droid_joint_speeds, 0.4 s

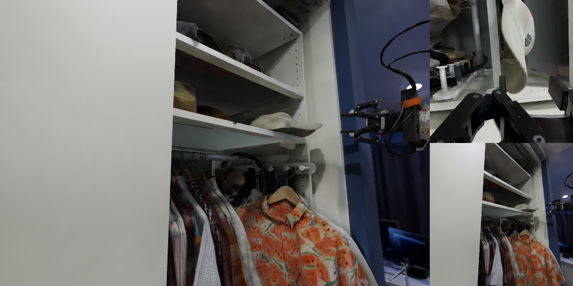R joints -7 -25 -19 -80 65 120 39, 441 -115 996, 89 46 8, -4 -9 100, 53. Camera -11 579 821, 89 -43 16, -44 -90 0

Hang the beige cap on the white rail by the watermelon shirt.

[0.01, 0.00, -0.01, 0.00, 0.00, -0.01, -0.02, 0.40]
